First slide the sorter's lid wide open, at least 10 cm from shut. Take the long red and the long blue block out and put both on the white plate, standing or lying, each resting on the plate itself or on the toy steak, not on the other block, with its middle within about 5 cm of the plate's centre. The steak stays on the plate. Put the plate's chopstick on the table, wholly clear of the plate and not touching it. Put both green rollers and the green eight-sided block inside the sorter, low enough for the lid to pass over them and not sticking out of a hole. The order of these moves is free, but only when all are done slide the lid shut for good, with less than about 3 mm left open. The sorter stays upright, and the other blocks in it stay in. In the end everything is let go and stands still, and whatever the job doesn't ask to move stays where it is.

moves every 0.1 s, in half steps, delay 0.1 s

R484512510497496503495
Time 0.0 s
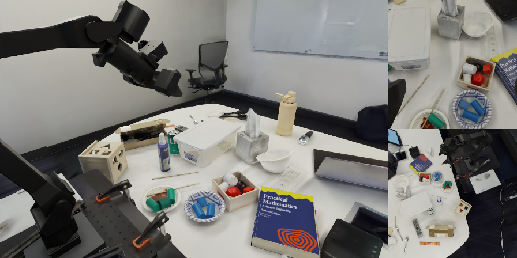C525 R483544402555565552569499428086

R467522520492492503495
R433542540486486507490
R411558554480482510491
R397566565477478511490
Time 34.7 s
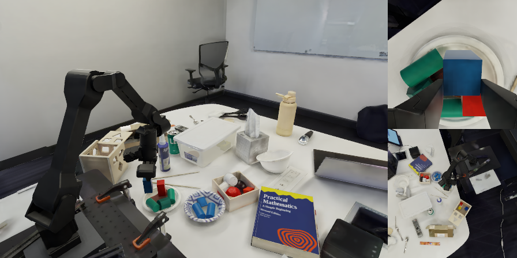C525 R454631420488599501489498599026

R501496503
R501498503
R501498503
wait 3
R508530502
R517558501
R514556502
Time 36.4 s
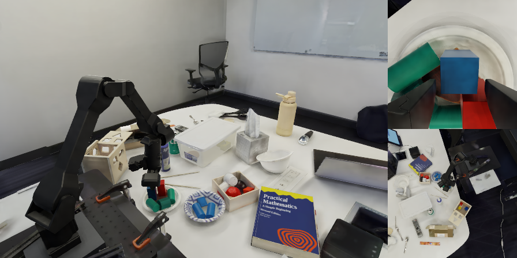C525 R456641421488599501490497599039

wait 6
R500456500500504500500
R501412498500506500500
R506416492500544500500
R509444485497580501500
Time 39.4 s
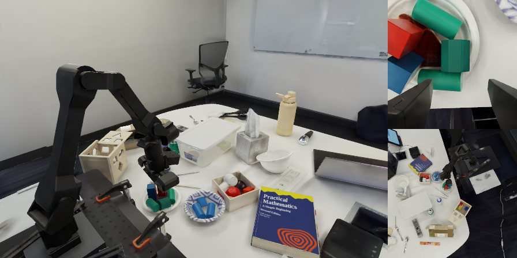C525 R467633407506600503561499421044

hold
R497534503496502498500
R495570506494502495500
R498582508495502496500
R504574506
R504554502
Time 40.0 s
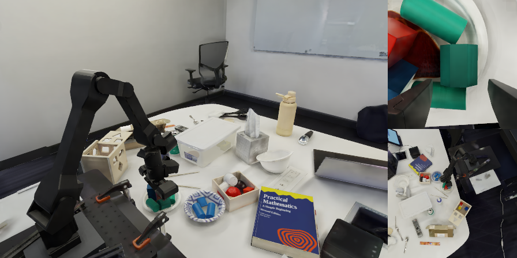C525 R467647408509600500560495420044

R503536503
R501516503
R501506503
R502500501500500500495
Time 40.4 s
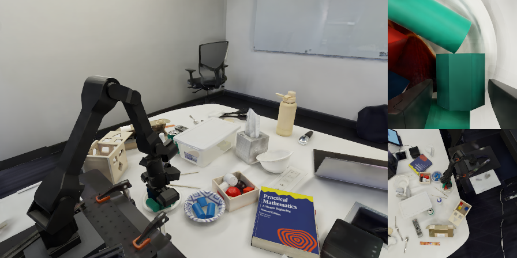C525 R467651408509600500560495420044

R500500500499500502495
R500500500499500502492
R500500500500500500492
R500500500500500500492
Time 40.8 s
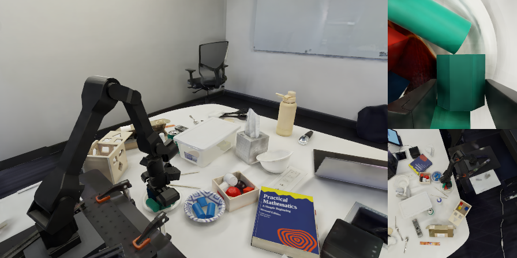C525 R467651408509600500560495420036

R499502497500500500492
R501500498500500500495
R498500499500500500495
R500500500500500500506
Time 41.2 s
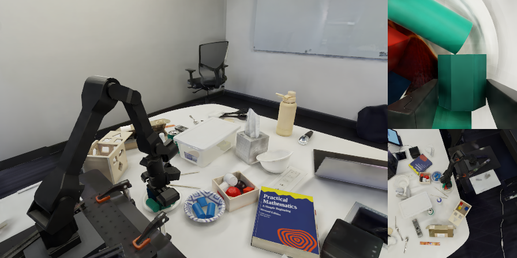C525 R467651408509600501560495420034

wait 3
R500480500
R500460500
R486426511500496500500
R474404523501492498500
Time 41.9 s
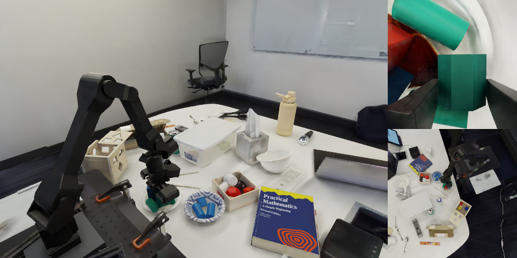C525 R466646408508600500560495420034

R446410550503482499500
R425428567504476500500
R412436576504472500500
R413436574504472500500
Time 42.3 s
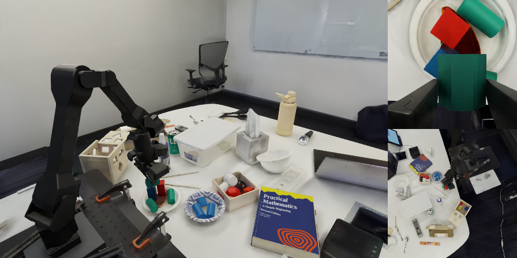C525 R453628420509600503572496431034

R415438575504472500500
R410440575504472500500
R408448579504472500500
R406456580504472500500
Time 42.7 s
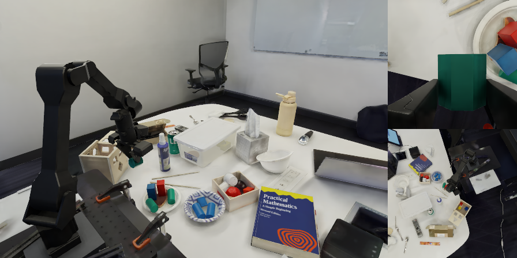C525 R437618433508599507583497444034

R405472582504470502500
R404480583504470502500
R401488584504468500500
R401494584504470500500
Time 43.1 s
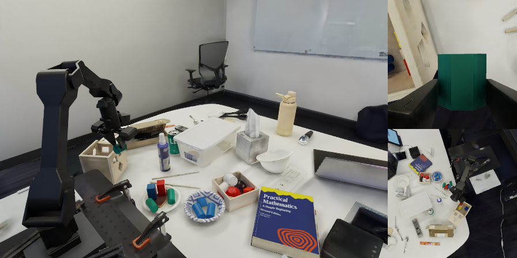C525 R416613452505599512593499464034

R404494583504470502500
R405494582504470502500
R428496561504478502500
R450498541504484502500
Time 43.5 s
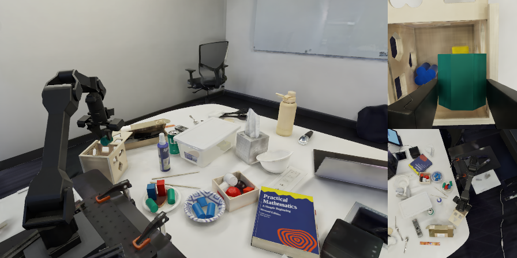C525 R400613466502599514598500482034

R479498521502492501500
R492498507
hold
hold
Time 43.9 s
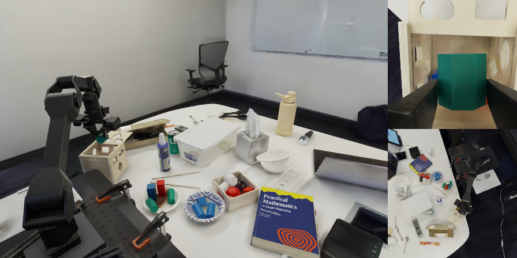C525 R395613469501599515599501487034

hold
R499530502498502495500
R501564503495502491500
R502588505494502493500
R501594507495502496500
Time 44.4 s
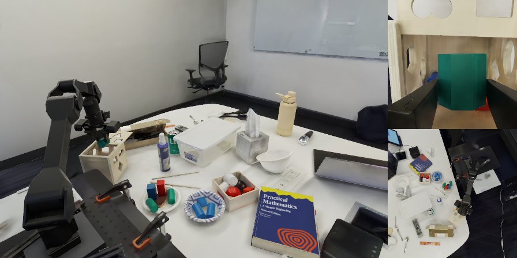C525 R395621470505599513599497487034

R502588510
R501580507498500499500
R502560505
R500542504
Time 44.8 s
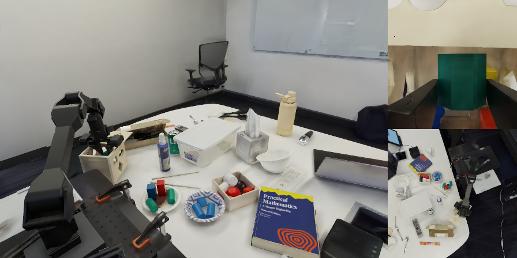C525 R395638471506599511599496486034

R500518504
R498506504
R501500503500500500514
R502500501500500500511
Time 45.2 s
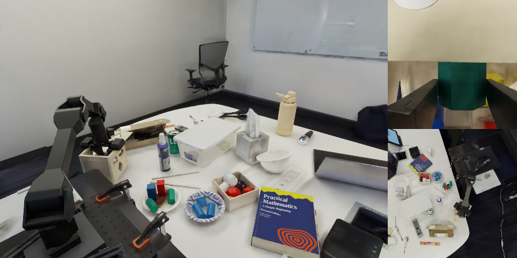C525 R395641471506599511599496486039

R500500500500500500505
hold
hold
hold
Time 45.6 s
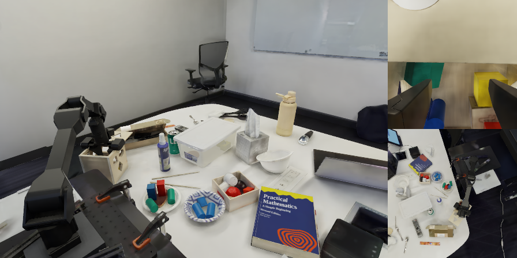C525 R395641471506599511599496486045

hold
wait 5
R501462498
R501424498504500502500
R511392490507496503500
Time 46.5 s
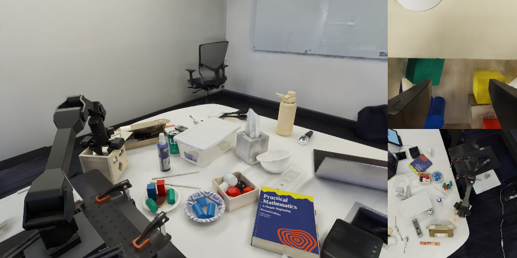C525 R396635471506599511599496486045

R521382479509492504500
R558424447507482510500
R586466423505474513500
R601504410500470515500
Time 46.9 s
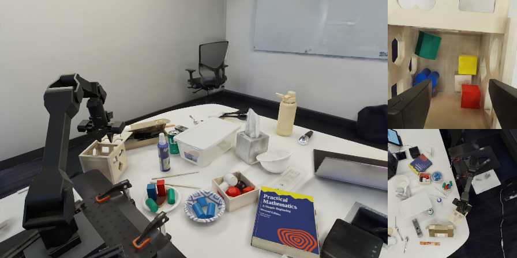C525 R406619462497599516600503497045

R600512412500468515500
R598518413500468515500
R597526410500468515500
R596532412498468514500
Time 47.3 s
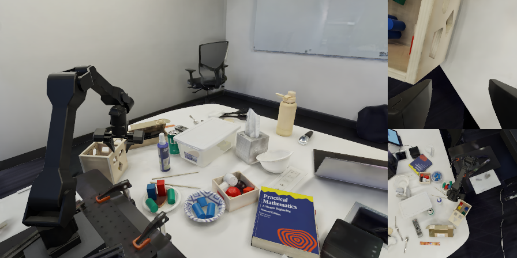C525 R426622445483598513597515518045

R595534414498468514500
R595536414495468515500
R596536412495468515500
R597536415495468515500
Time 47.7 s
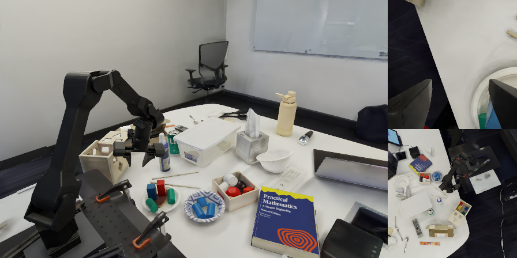C525 R443627430471596507590525536045

R596536412495470515500
R591532419496472514500
R583530422496472514500
R559520448498480510500
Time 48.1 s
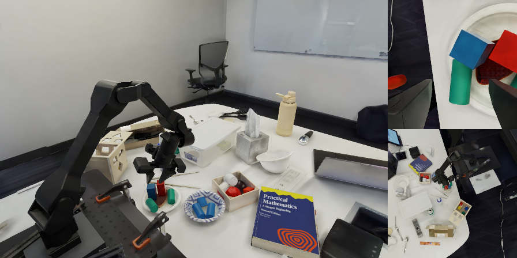C525 R462634413460592497577535553045

R537512469497488505500
R515504487
R503500495
hold
